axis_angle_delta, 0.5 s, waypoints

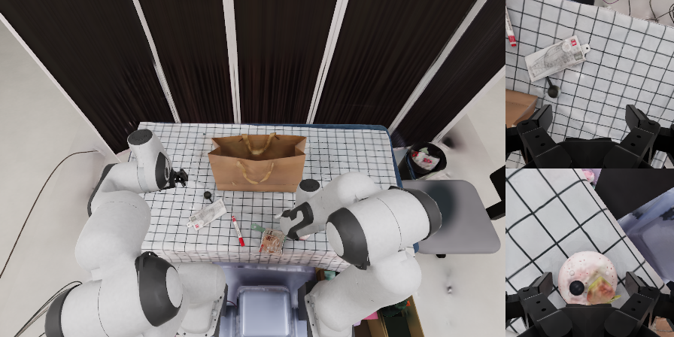R 264 -162 32, -19 -7 -98, -78 61 12, 85. L 356 375 244, 1 0 -100, -25 97 0, 85. Camera -95 27 1182, 50 3 -86, 4 -100 -1

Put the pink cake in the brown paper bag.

right position: 0.1 0.1 -0.1; gripper: 4.5
left position: 0.0 0.0 0.0; gripper: 8.5
